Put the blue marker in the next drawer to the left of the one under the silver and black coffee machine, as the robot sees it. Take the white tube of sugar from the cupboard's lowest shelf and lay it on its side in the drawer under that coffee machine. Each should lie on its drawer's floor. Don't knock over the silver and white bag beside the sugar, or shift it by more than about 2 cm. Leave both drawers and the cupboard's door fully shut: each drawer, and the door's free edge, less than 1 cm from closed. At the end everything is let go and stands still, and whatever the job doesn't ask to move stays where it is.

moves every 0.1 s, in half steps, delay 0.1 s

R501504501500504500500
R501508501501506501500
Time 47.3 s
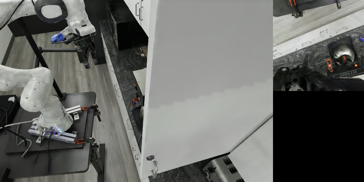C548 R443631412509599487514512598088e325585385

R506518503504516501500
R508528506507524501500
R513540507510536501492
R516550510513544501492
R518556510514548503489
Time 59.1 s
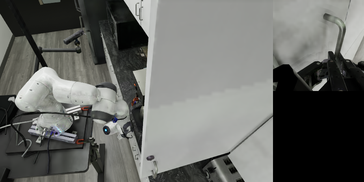C548 R480824443539571559424561477009e458666381

R370504460497494520491
R378504463497494520491
R394504467497494517491
R422502476497494514491e503488508
R443502483499494510491e503492511
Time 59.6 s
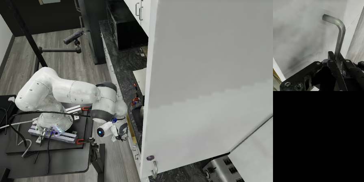C548 R467824439535573560421557477009e458665380

R459502487497496508517
R467502490499496507517
R472502491499496507516
R479498496499496504507
R484494499
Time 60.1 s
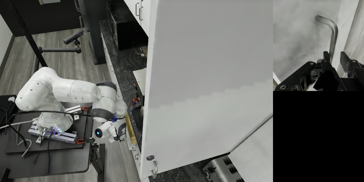C548 R462825437532574559420554476026e458665381

R484494499
R484496499
R487494499
R489494500
R493496501
R499496501
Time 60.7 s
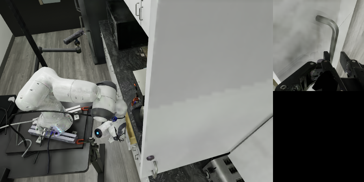C548 R460825436531574559419554475026e458664382

R499492501
R499488501
R493476499501498504500
R487466496503496506500
R476466499504488516500
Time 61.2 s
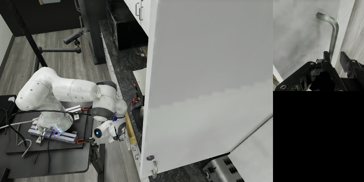C548 R459824436529575560419553474026e459663382

R467472501507484524500e506468508
R470474496506484528508e506466511
R475474494503484528508
R506458477493496516513
R538440462487506504507
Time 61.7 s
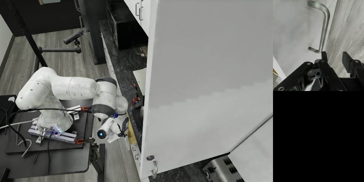C548 R451820435511577563415540466034e460656383

R561418445480514494512
R575406434477520489507
R581398428476520484512
R581396428476520484507
R578408434480516486510
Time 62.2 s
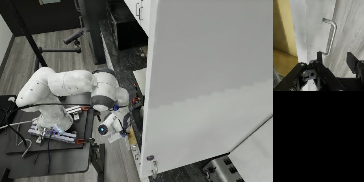C548 R459808424515584552412536468052e460642383

R574424444487512487505
R564444456493508490500
R559470466501506493500
R555488473508504497500
R552498479513504499500
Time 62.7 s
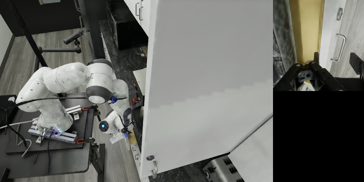C548 R469797414521587545412537469059e458629382

R552504482513504499500
R552506487511504497500
R547510496508504497500
R542512500508504497500
R541516501510502499500
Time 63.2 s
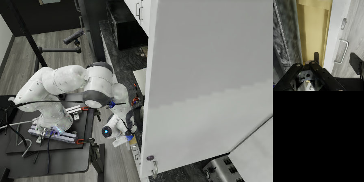C548 R473796410519585549412537470059e458628377

R541516501510502499500
R544518499510504499500
R540516500508504497500
R534514503506506497500
R530512504504506496500
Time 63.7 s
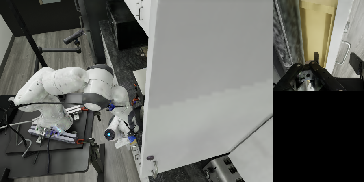C548 R475797409517584552412537470059e458630375

R528510506504504496500
R528510506504504496500
R530510504504504496500
R525510503504504496500
R516508501
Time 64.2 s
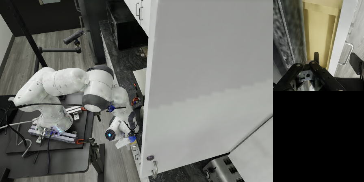C548 R477797410519583553412538471059e458631373

R507506499
hold
hold
R499496504
R499496504
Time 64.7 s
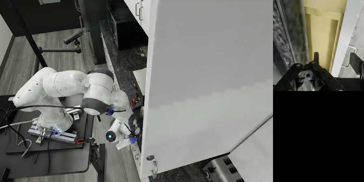C548 R479798410520582553412539473059e458633371

R499496501
hold
R499498499
R499498499
R499498499
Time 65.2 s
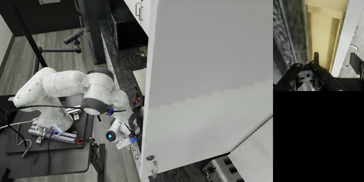C548 R479798410520582554412539472059e458633371

R499498499
R499498499
R499496499
hold
hold
R499496499
R499496499
R499496499
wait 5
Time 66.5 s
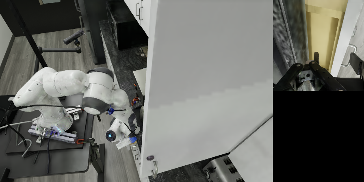C548 R479798410520582553412539472059e458632372

hold
R501508501
R501514501
R503532500
R504548501
R506566503
R506578506
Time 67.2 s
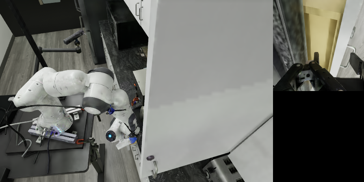C548 R478799409519583553412539472059e458634372

R506584506
R507586504
R507576504
R510564504
R504548504
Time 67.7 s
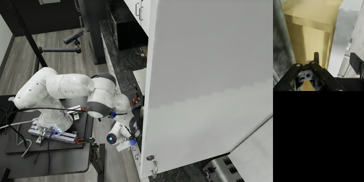C548 R478809409519583553412538472059e459643373

R499534501
R484524496
R473520493500500500500
R451516487499496507500
R429510483499494516500
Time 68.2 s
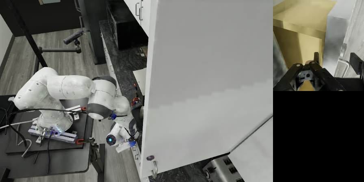C548 R476813408519583552412537472059e459646374

R411506476496490524494
R387504469491486534494
R394504470491488531495
R384506469489486534495
R383504467489486537495
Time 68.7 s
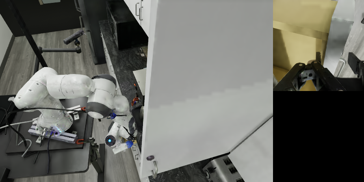C548 R466812405507586551410527467053e459644374

R400504473490486533500
R404494474489488531500
R411484476487488527500
R434458484487490518500
R455436491490492510500
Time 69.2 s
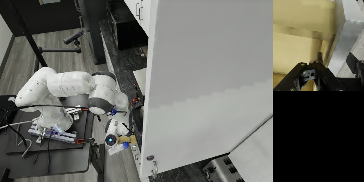C548 R452811400490589545409510460049e460640378

R480410506493494499500
R500392517496496487500
R517374537499496476510
R525364551503496469510
R528360557506494466516
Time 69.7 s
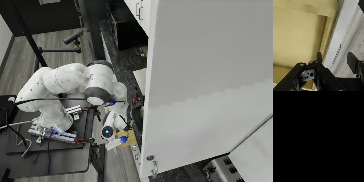C548 R450796402493591540410512458055e457627381

R528362557504492465508
R524384550506494469510
R518408541506494475500
R511442528504494484500
R506468517504496490500
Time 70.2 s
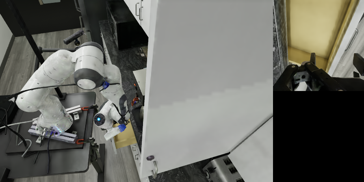C548 R455776410509591541415528456070e450607385

R506486511504498496500
R506494508
R506498508
R507498507
R506498506
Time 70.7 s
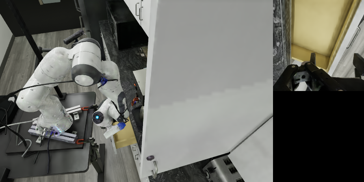C548 R455773412510590542416530455070e448604386

R504498504
R504500501
hold
hold
hold
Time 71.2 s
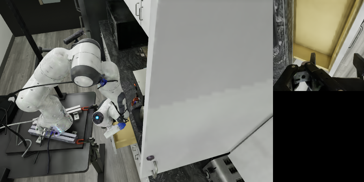C548 R455773412511590543416531456070e448604385

hold
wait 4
R503494494497500500500
R506486489494498497500
R516464473486496494500
R523444458479492493500
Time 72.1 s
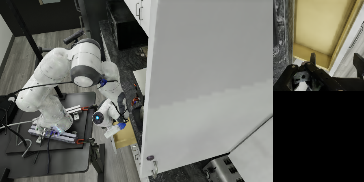C548 R456773412511590543417532455070e448603385

R531412438469490489505
R537388427460488486505
R541368419456486484506
R543358418453486482500
R541356417455486480505
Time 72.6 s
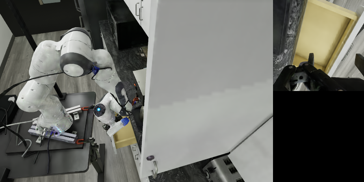C548 R463759400514596525422527443076e439591388

R538356417455486480500
R537360415456486482506
R538362417456486482500
R541364422458486480505
R537374435462486482500
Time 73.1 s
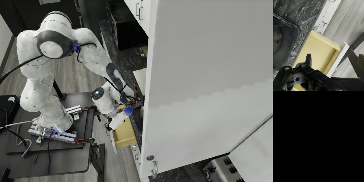C548 R473735383525597499431516429083e422578395

R527402459473490487500
R525416477479490487500
R523432486483492489500
R528430483482492487500
R528432489484492487500
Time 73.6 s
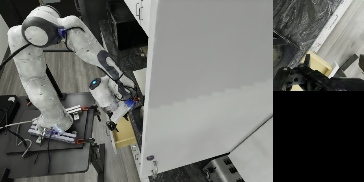C548 R481719374535592484438510422086e411573402

R538426496484490484500
R534436500489492486500
R552422502487488479500
R574406503484484473500
R595390507483480466500
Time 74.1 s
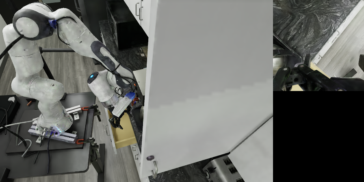C548 R488706373545587480445509417086e402571408

R610378512480478460500
R617370513480476458500
R619364512479476456500
R617362510479476456500
R617360510479478456500
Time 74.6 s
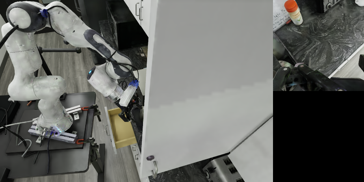C548 R506688374566573481461511408086e393573419

R616360512479478456500
R616358512479478456500
R616358512479478456500
R620364507479478456500
R623368504480478455500
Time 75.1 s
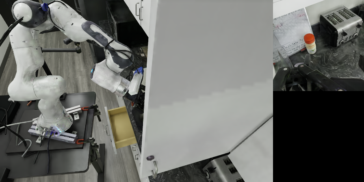C548 R526666376584553487479508403086e390580433

R616388503485480459500
R610406503487484465500
R603422507489486469500
R606432510492486469500
R603438510493486470500
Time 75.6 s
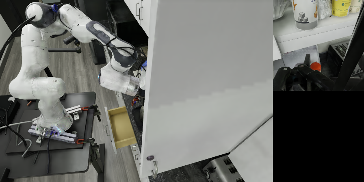C548 R545650376595532495493504400086e398588441

R596446509493488473500
R579456509496490479500
R568460511496492482500
R559462514497494483500
R554464514496494484500
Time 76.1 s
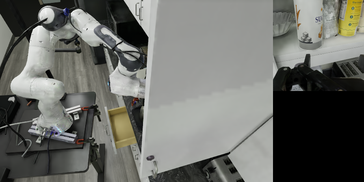C548 R557644376598521501501502400086e408593442

R549468513497494486500
R544472513499496487500
R538474510499496487500
R537474511499496490500
R535474513499496490500
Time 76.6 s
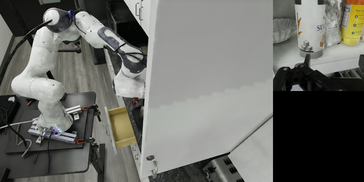C548 R563642376599516504504501400086e412596441

R535474513499496490500
R533476513499498490500
R525478511500498492500e511494489
R523480511500498492500e509494489
R518482513500498492500
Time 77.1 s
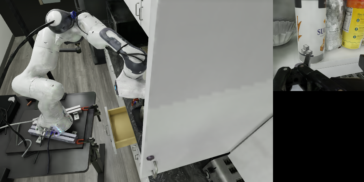C548 R566641376599514505505500400086e414596441

R517480511501498493500
R517480511501500493500
R516480513500500494500
R513484510
R508490506
